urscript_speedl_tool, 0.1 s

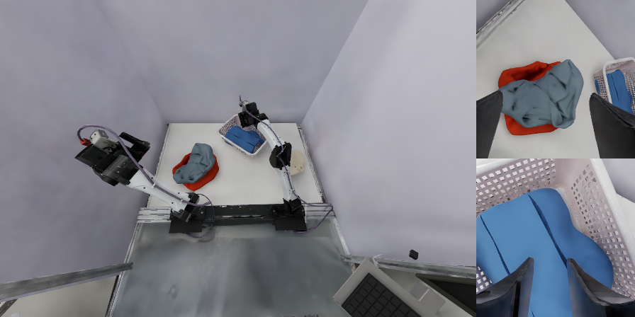R 60 780 762, -35 64 68, 88 -3 48, 34. L -408 535 353, -29 44 85, 69 -52 50, 87. Camera 955, 2 86 51, 100 -3 0

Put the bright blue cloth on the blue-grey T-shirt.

speedl(in_tool([0.004, -0.060, -0.018, 0.00, 0.00, 0.00]), a=5) # right
rq_move(132) # right
speedl(in_tool([0.000, 0.000, 0.000, 0.00, 0.00, 0.00]), a=5) # left
rq_move(1) # left
